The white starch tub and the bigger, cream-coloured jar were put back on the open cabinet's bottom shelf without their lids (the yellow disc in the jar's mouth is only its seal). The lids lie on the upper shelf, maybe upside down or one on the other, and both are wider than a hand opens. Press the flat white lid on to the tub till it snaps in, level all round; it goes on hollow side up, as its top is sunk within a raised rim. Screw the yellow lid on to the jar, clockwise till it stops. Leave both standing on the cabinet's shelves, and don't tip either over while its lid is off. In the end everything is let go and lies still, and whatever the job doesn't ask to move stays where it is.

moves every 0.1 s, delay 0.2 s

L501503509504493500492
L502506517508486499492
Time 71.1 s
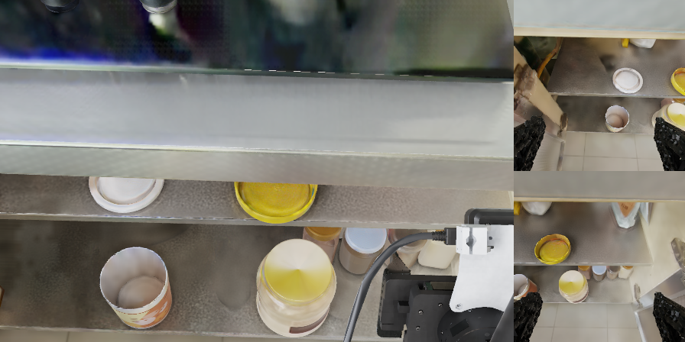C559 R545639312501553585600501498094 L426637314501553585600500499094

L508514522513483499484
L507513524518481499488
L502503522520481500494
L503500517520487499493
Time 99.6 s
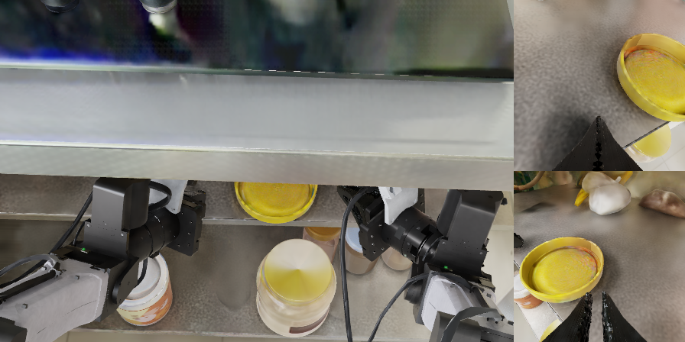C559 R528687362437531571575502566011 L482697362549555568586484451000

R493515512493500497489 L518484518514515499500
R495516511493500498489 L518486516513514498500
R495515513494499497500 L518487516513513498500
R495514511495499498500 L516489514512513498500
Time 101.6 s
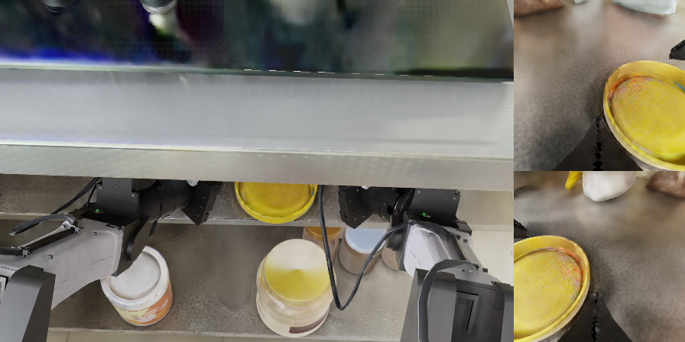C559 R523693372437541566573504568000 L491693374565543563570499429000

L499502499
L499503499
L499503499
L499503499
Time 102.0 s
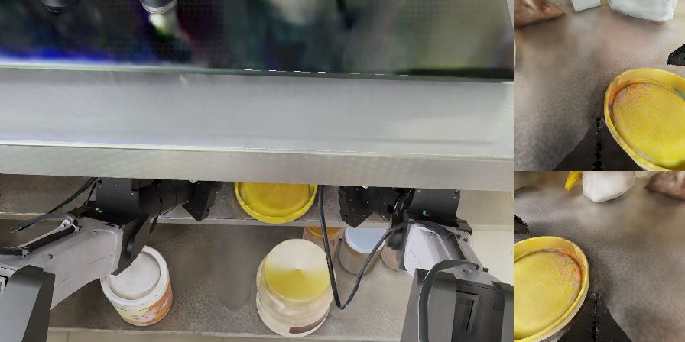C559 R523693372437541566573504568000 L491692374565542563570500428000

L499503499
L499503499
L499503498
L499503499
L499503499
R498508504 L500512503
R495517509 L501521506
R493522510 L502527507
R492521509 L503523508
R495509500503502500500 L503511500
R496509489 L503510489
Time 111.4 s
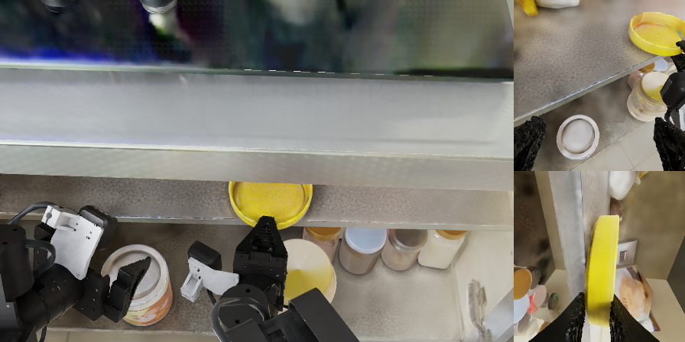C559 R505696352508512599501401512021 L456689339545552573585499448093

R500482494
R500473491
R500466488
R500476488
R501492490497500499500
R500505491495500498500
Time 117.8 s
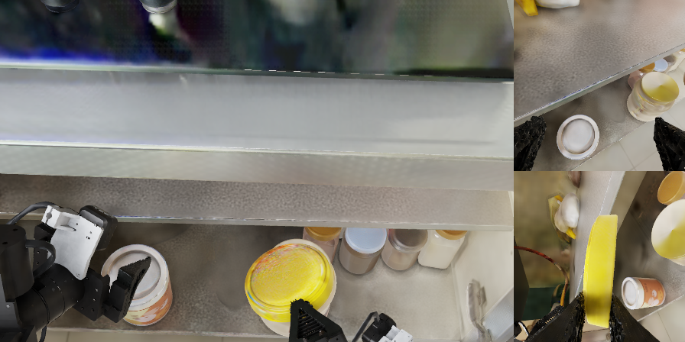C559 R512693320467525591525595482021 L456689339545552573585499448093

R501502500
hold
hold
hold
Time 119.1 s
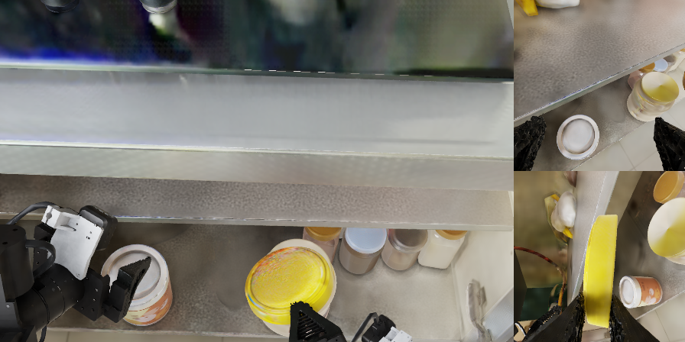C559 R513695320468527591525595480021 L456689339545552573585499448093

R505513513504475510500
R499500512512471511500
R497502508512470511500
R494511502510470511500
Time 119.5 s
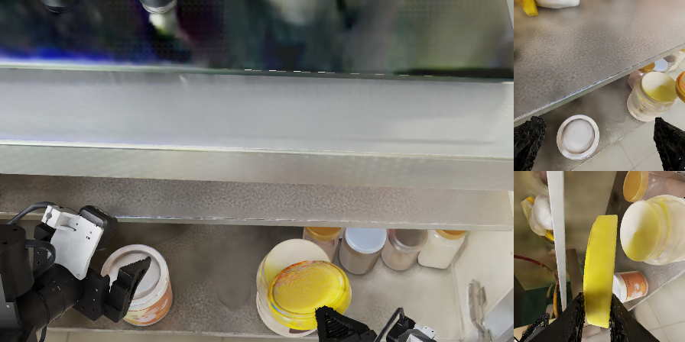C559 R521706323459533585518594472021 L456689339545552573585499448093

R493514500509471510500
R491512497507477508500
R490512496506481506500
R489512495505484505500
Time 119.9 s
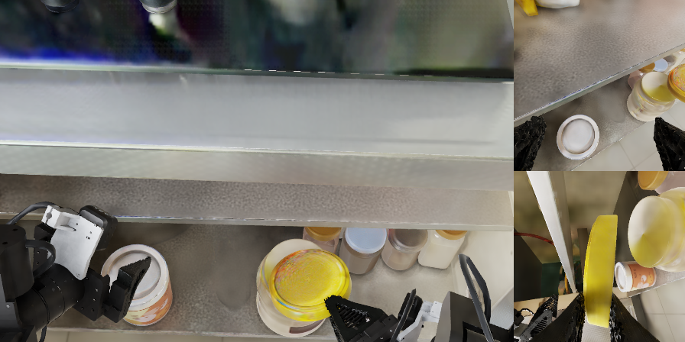C559 R524711328437520575511598483021 L456689339545552573585499448093

R491515497504487504500
R493515497503490504500
R494513496502492504500
R495513496502493504500
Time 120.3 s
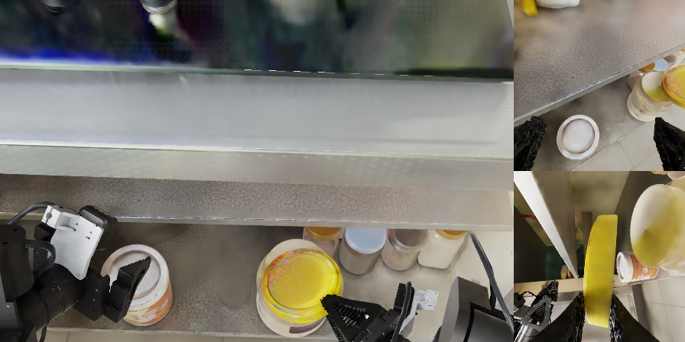C559 R522714329428516568510599487021 L456689339545552573585499448093

R495513496502493504500
R496514496501493504500
R496513496501494504500
R496511495501495504500
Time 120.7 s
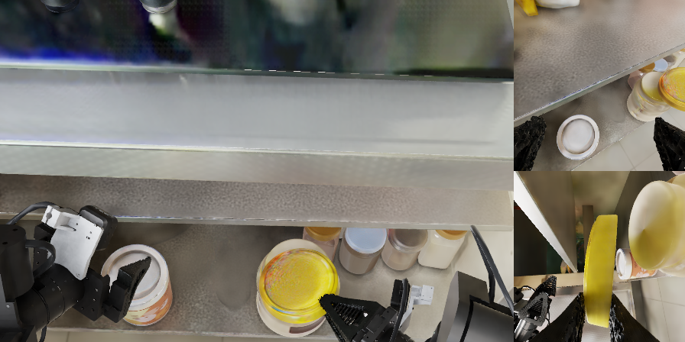C559 R522716330425514564510599490021 L456689339545552573585499448093

R496509493500497504500
R496507493500497503500
R496507493500498503500
R496507493500498503500
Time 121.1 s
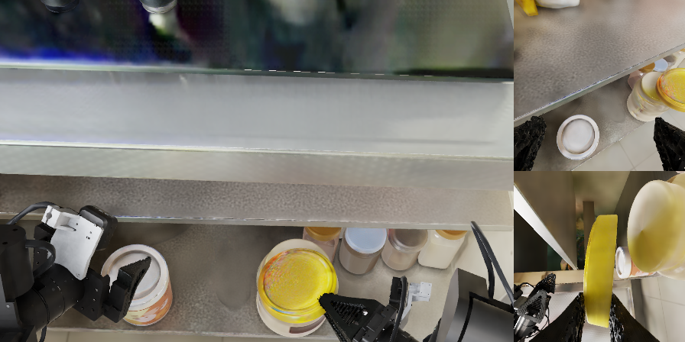C559 R522717330423513562509599491021 L456689339545552573585499448093

R497508493500498503500
R497507494500499503500
R498503496
R498500499
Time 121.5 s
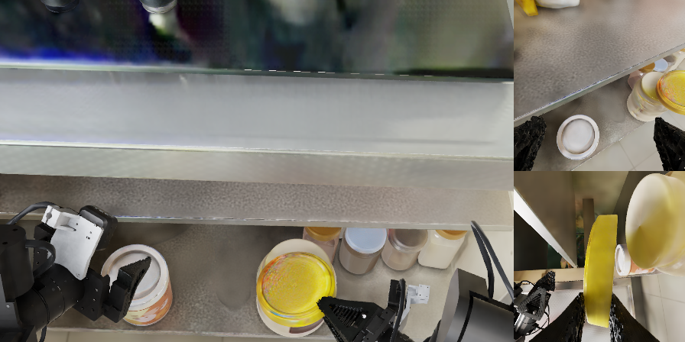C559 R521719329422512561508599490021 L456689339545552573585499448093

hold
hold
hold
R500501515500501499500
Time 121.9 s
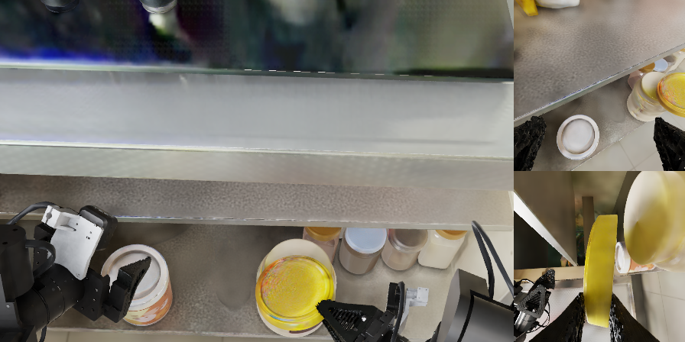C559 R521719329421512560508599490021 L456689339545552573585499448093

R501502530
R502503529
R501507532496503501500
R501513534492504503500
R501513528491505503500
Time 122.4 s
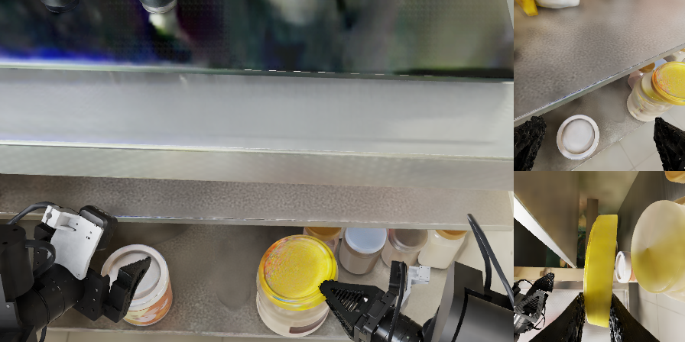C559 R522717336420510560512599499021 L456689339545552573585499448093

R500511518490505503500
R500511506489505504500
R500515503490504504500
R500519503491504503500
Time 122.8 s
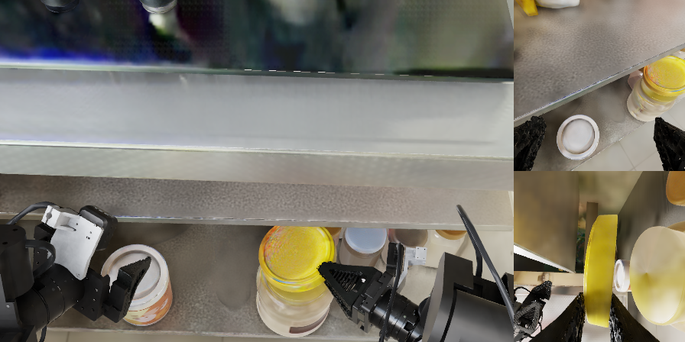C559 R522718343420510560512599500021 L456689339545552573585499448093

R500524504492504503500
R500524504493504502500
R501522505495504502500
R501519505496504501500
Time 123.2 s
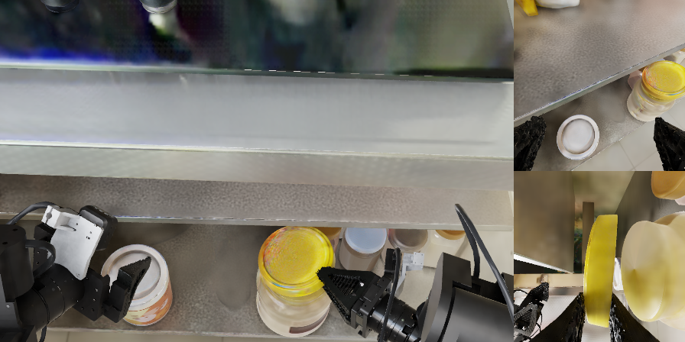C559 R522723342420511560510599495021 L456689339545552573585499448093

R501513506496504501500
R501508505496504501500
R504504502497503501500
R507504499497503501500
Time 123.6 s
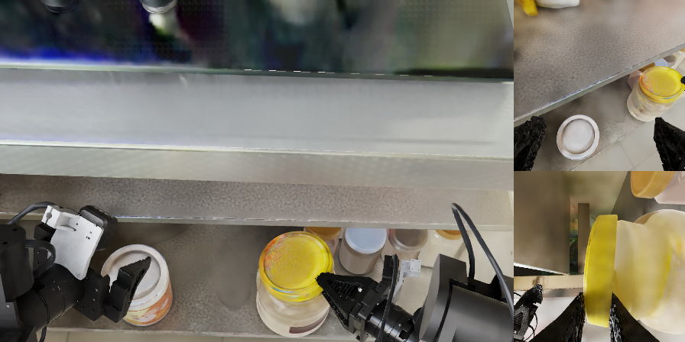C559 R522728342421512560510599494021 L456689339545552573585499448093

R506504499497503501500
R505504499497503501500
R503502499497502501514
R503501499497502501505
R503499499496502501511
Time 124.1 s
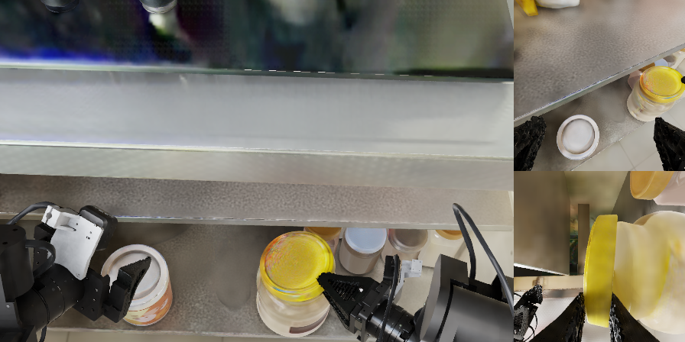C559 R523728343421512560510599494023 L456689339545552573585499448093

R502498499496502501506
R508498494496502501505
R515498489496502501500
R520497485497502501500
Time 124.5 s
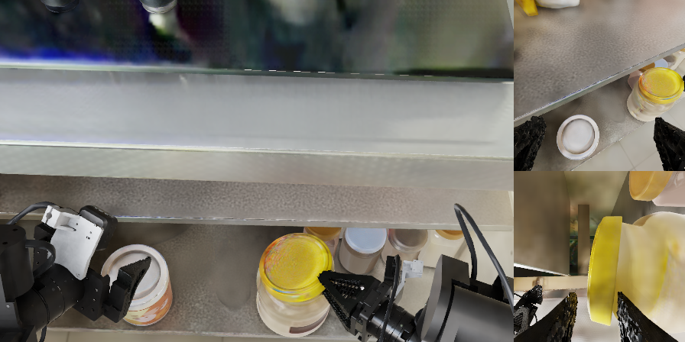C559 R523728342421512561510599494036 L456689339545552573585499448093

R522497483496502501500
R512494487502500495500
R504490492508499488500
R498489496513498483500
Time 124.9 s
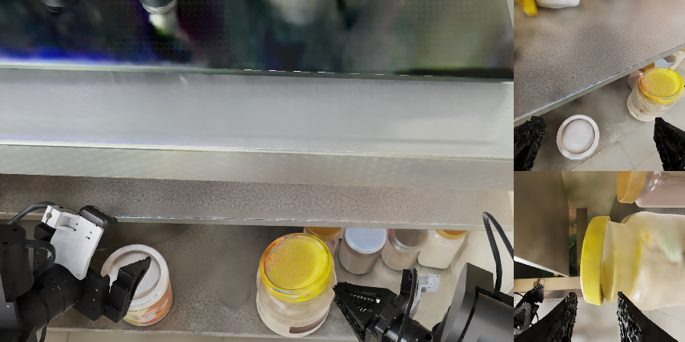C559 R529729338423513563510599492036 L456689339545552573585499448093

R498491496514499480500
R498494497514500479500
R500495498514501478500
R501496500514501477505
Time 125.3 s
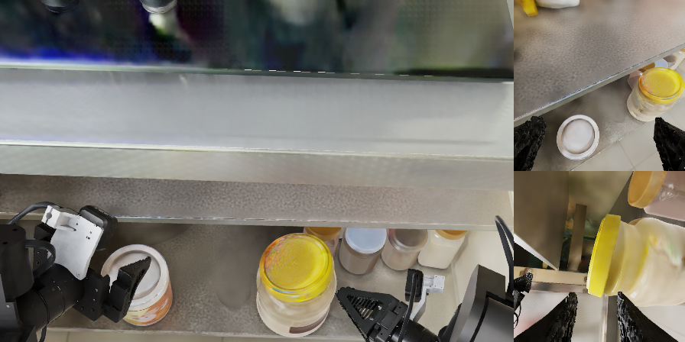C559 R530727336424515563527596509036 L456689339545552573585499448093

R501496500514501476505
R500496500514501476505
R499496499513500476500
R498496499512499475500
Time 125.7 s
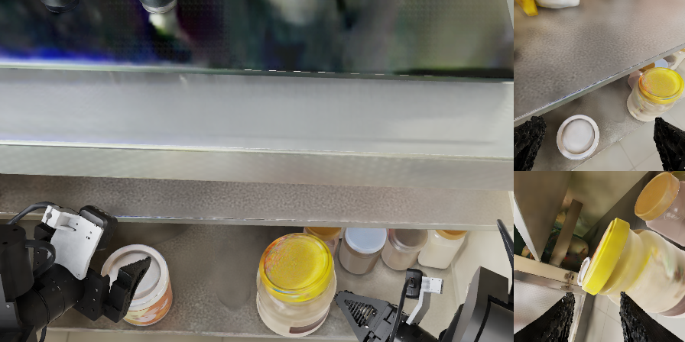C559 R531726335427519566543587524041 L456689339545552573585499448093

R498496500512499475500
R497496500512499475500
R497498499512499475500
R496499499511498475500
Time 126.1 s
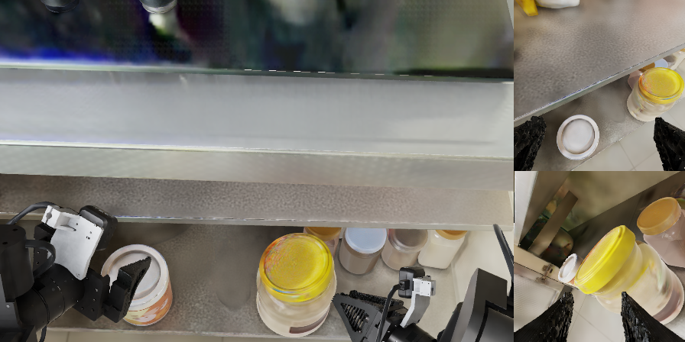C559 R530725335430524568561570538042 L456689339545552573585499448093

R497497501511498475500
R497496501511497474505
R497497500511497474505
R497498499510497474505
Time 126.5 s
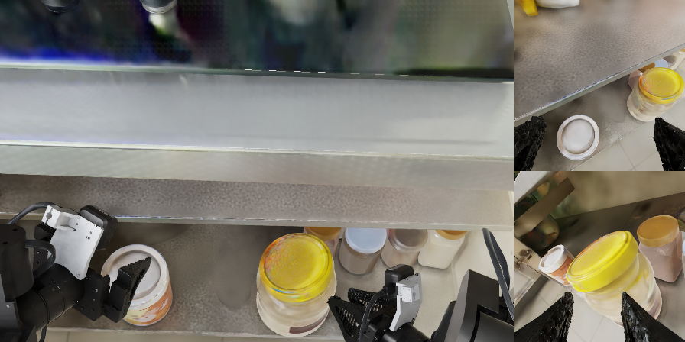C559 R530725335434529569572548550043 L456689339545552573585499448093

R496498498509497475500
R496498498509496475500
R497498498509496474500
R499499498505498481500
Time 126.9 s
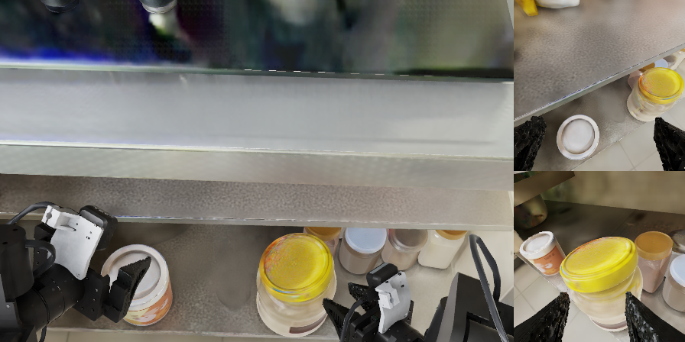C559 R529724336438534570578519560049 L456689339545552573585499448093

R500501497501500488500
R500502497498501494500
R500501497497502497500
R499500497496502498500
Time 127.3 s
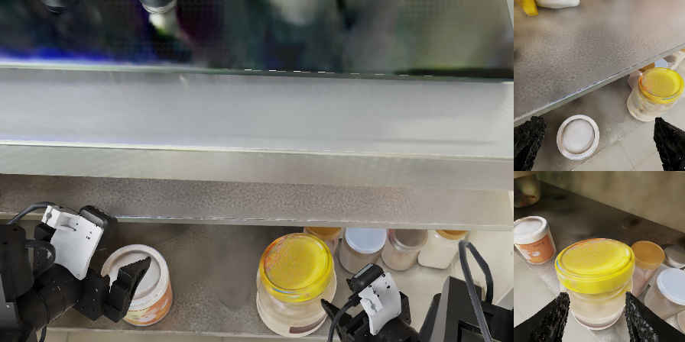C559 R529723336440537571577503564049 L456689339545552573585499448093

R499500497496502499500
R499499497497502499500
R499500498
R499501498
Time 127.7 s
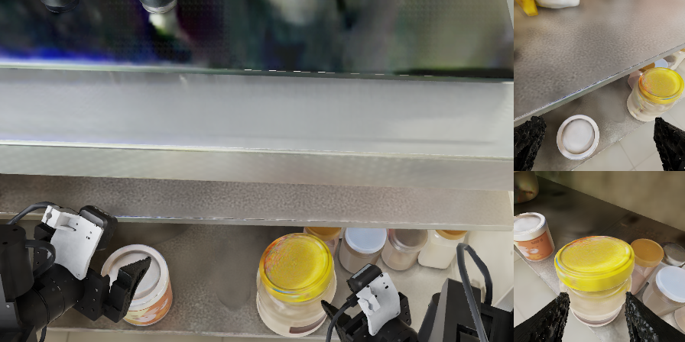C559 R529723336442540571578502563049 L456689339545552573585499448093

hold
hold
hold
hold
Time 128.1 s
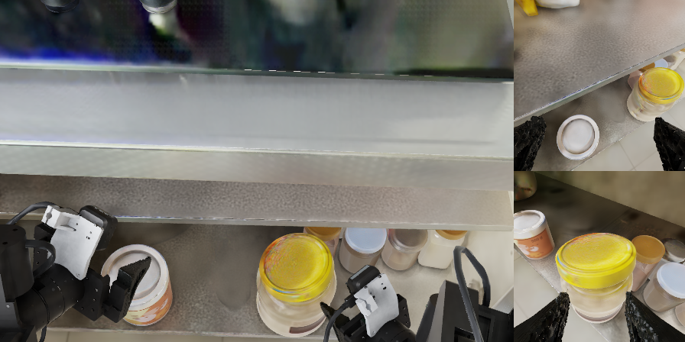C559 R529724335443542571578502562049 L456689339545552573585499448093

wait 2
R496498508498498499494
R491497516496497497494
R488495525495496496488
R489495530495496494488
R491498528493497494488
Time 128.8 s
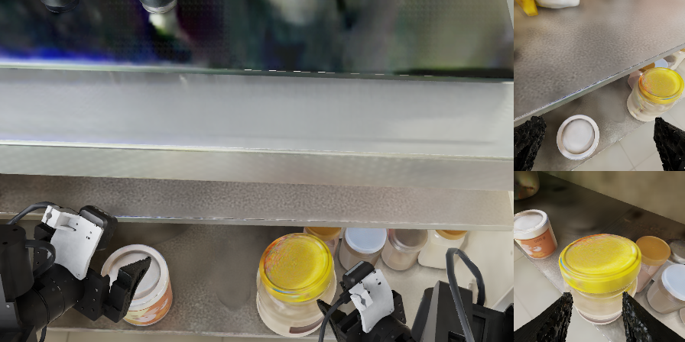C559 R526723337441544568577503564041 L456689339545552573585499448093

R492501524491497493488
R496502516493498494488
R500503508495499496488
R503511502497500497489
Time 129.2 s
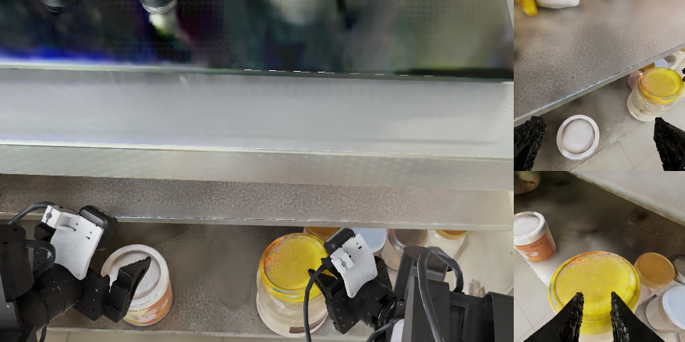C559 R521721346441551563574503568021 L456689339545552573585499448093

R504516503499500498491
R504519504501500498493
R504525503500500498495
R506529501
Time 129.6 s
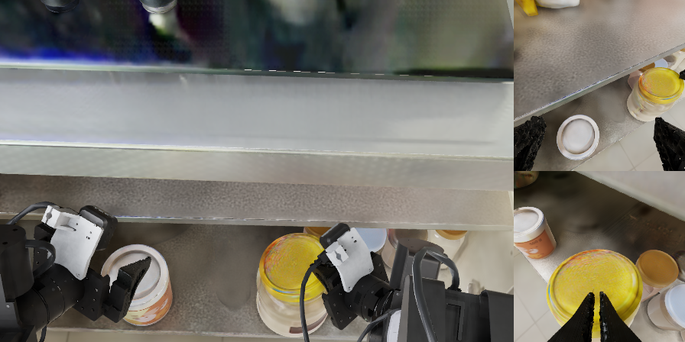C559 R521723346441553561574504567003 L456689339545552573585499448093

R508528500499501498500
R510527500499501497500
R511526499499501497500
R510526498498502497500
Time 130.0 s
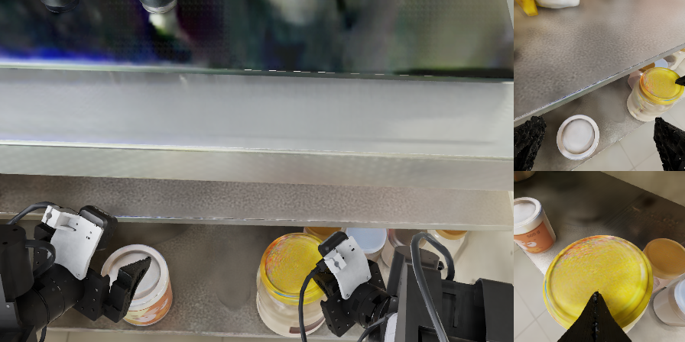C559 R521728345442554560574505567000 L456689339545552573585499448093

R510525497496502498500
R510525495495502498500 L509512499501503499500
R510525495494503498500 L518524497502506499500
R510525495494503498500 L525536495503509498500
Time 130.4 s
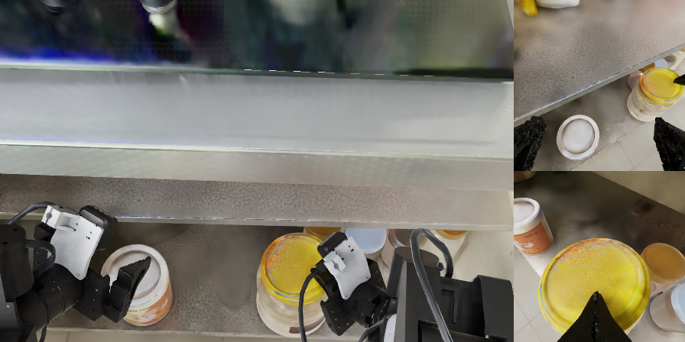C559 R521728346441552562573503568000 L456689339545551573585499448093

R509510495494503498500 L530540493503511497500
R509494494494503498500 L531533496506512496500
R508479493493503498500 L531525500508512496500
R507477493494503499500 L525513501509509496500
